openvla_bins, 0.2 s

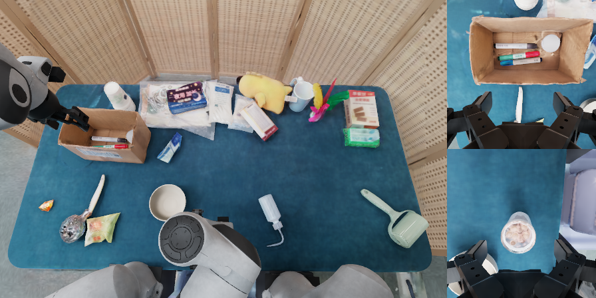R -67 249 670, -1 35 94, 1 94 -35, 85. L -423 -62 665, 0 36 93, 100 7 -3, 79. Camera 861, 0 -36 -93

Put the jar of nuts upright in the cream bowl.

127 131 137 128 128 128 254 128 128 128 128 128 128 235
